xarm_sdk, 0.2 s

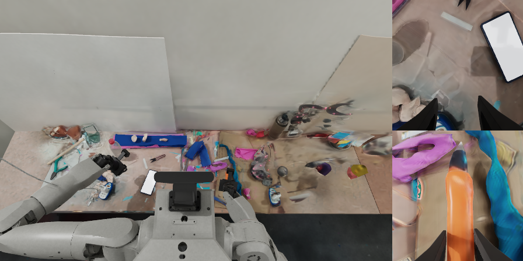R 383 -222 60, 56 -7 -82, -14 -99 -1, 28. L 423 393 169, 25 -22 -94, -66 -75 0, 42. Camera -93 -32 1436, 52 0 -85, 2 -100 1
right.set_servo_cartesian([383.0, -222.3, 60.3, -179.2, -34.4, -8.5])
right.set_gripper_position(266)
left.set_servo_cartesian([422.5, 392.8, 168.7, -180.0, -19.5, -41.2])
left.set_gripper_position(396)

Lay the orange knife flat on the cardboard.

right.set_servo_cartesian([379.4, -227.1, 43.1, -179.6, -34.1, -11.2])
right.set_gripper_position(0)
left.set_servo_cartesian([422.5, 392.8, 168.6, -180.0, -19.6, -41.3])
left.set_gripper_position(412)
